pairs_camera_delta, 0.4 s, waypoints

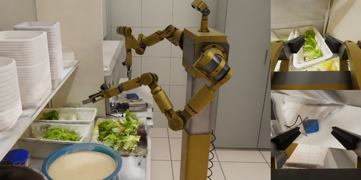R -48 -84 2424, 1 94 34, -10 -33 94, 91. L -266 56 1720, -86 29 42, 32 -33 89, 64. Camera 842, 0 -94 -34

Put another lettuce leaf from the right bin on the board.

R: position x=+0 y=+0 z=+0 | L: position x=-154 y=+38 z=+24 rotation rx=-0.1 ry=-0.1 rz=+0.1 grip=-1
